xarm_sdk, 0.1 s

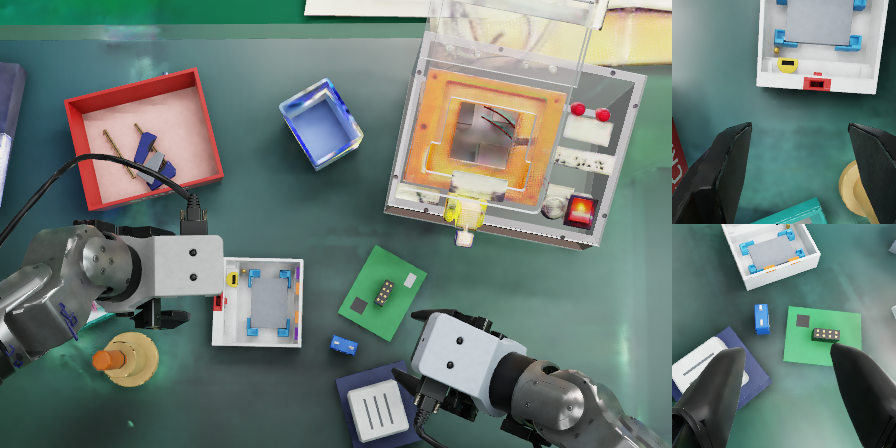R 174 -93 92, 29 68 -67, 92 -40 -1, 48. L 234 118 65, -1 -37 -93, -100 -3 2, 54. Camera 169 -15 859, 15 -2 -99, -1 -100 1
right.set_servo_cartesian([173.8, -93.1, 91.7, -179.4, -48.0, 66.1])
right.set_gripper_position(504)
left.set_servo_cartesian([234.3, 117.8, 64.9, 178.5, -21.4, -87.6])
left.set_gripper_position(566)

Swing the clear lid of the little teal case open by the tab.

right.set_servo_cartesian([174.0, -92.8, 92.0, -179.4, -48.1, 66.1])
right.set_gripper_position(498)
left.set_servo_cartesian([247.6, 178.2, 63.8, 179.7, -30.8, -80.2])
left.set_gripper_position(562)
